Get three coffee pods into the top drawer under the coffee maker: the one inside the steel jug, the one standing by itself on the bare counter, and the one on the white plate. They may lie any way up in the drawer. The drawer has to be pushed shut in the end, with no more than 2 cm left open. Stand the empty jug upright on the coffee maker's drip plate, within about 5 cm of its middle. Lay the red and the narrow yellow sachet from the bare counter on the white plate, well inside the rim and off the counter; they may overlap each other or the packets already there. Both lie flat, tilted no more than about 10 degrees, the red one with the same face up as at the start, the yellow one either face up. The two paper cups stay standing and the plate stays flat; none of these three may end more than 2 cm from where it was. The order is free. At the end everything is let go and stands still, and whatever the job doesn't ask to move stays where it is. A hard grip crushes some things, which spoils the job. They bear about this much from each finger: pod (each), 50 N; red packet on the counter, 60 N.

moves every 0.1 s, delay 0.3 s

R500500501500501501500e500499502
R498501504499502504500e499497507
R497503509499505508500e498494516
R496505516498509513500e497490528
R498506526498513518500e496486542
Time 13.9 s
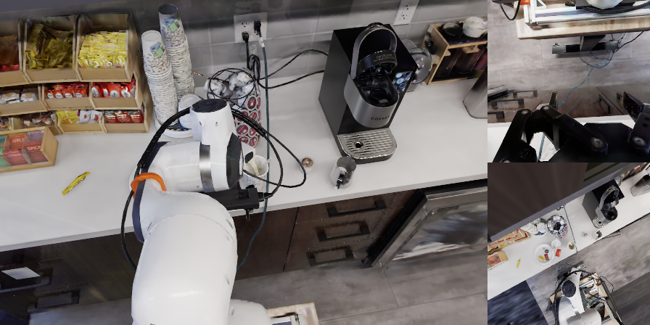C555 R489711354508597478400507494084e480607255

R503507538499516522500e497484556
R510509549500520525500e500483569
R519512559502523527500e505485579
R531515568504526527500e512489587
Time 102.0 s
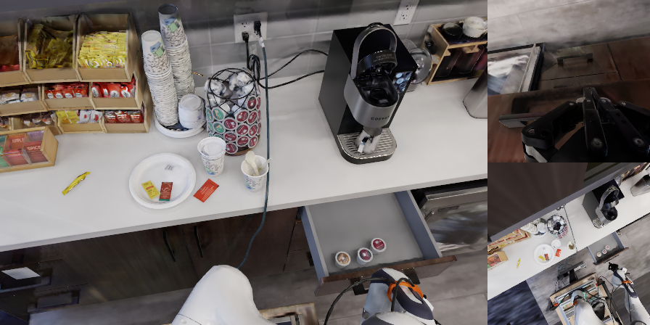C555 R604803329501587549400500503000e552656259

hold
R500498500
R500498500
R499498500
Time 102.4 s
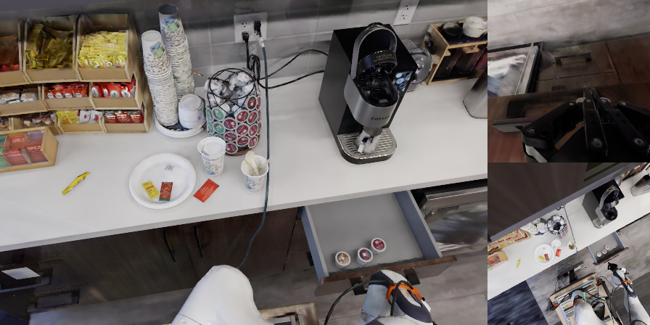C555 R603805329500587550400499502000e552658258

R499498500
R499498500
R499498500
R499498500
R499498500
R497498508
R496498516
R494499525
R492501531
R490502539
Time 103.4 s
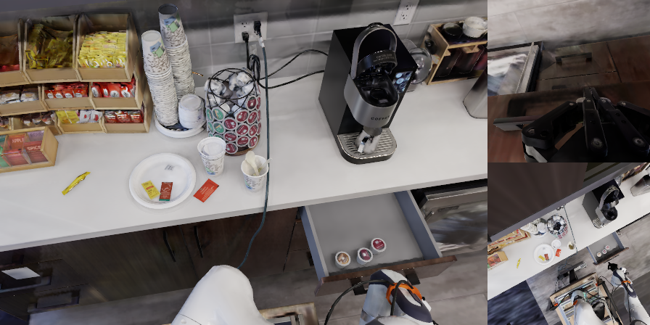C555 R603805330501586550400500502000e552658258

R490503547
R489503552
R489503557
R489503558
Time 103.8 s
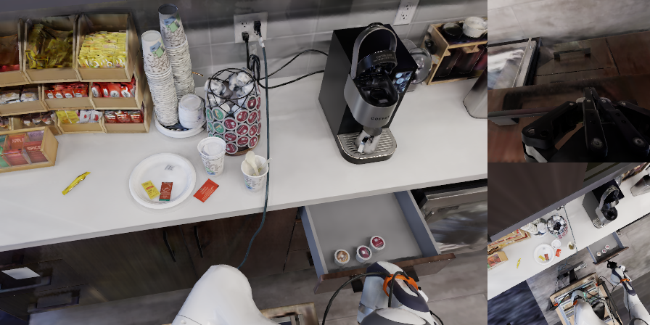C555 R602804337500586551400499501000e553658262

R491503558
R495504544
R497504543
R498504544
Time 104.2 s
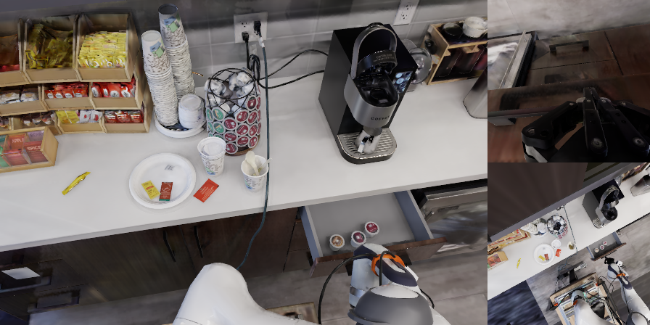C555 R598804351499587550400498500000e556658271

R498505547499503498500
R499506538499503498500
R498507542
R497507545
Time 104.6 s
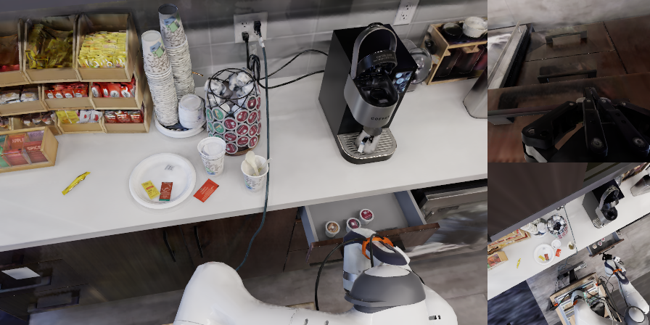C555 R596803363498587550400498500000e557659279

R497508548
R499508538
R498508541
R498508542
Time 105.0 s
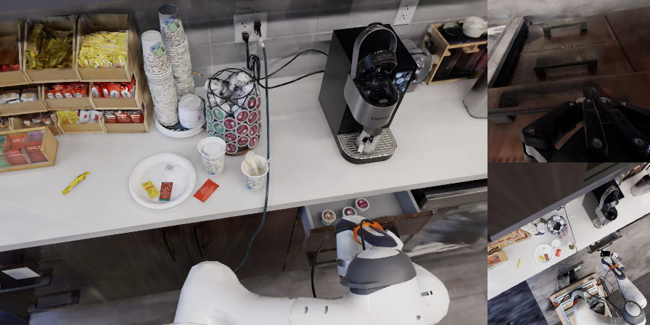C555 R594802374498587550400498500000e557660287

R498509542
R499509538
R499509535
R500509530
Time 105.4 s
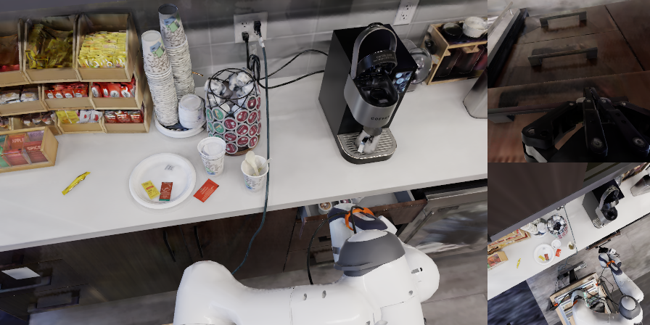C555 R592802386498587550400498500000e557661296

R501509525
R502509521
R502509517
R502509515
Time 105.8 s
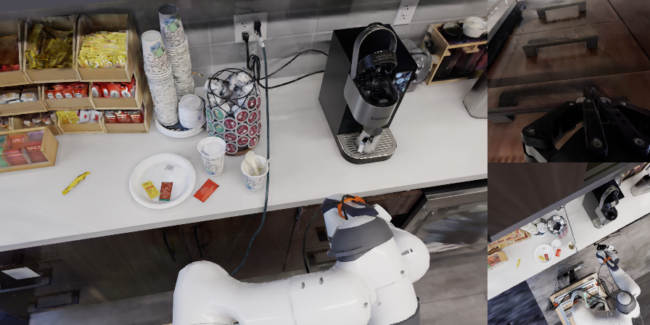C555 R590802395498587550400498500000e556663303

R502509514
R502508514
R502508515
R502508513
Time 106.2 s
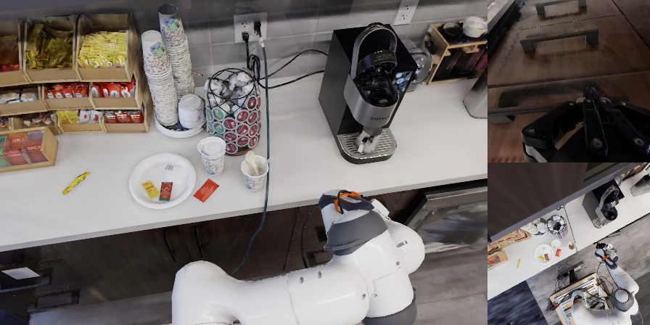C555 R590802399498587550400498500000e555663306

R502508511
R503508508
R503507507
R502507507
